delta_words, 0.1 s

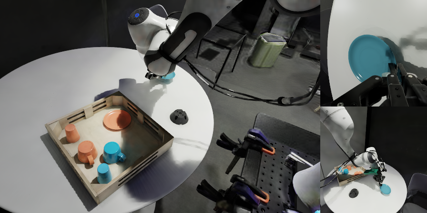R 46 500 743, 26 88 40, -51 48 -71, 5. Camera 542, 7 68 73, 100 -10 0

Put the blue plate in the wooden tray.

R left 6 up 22 near 37 cw 4 tipright 1 close 5
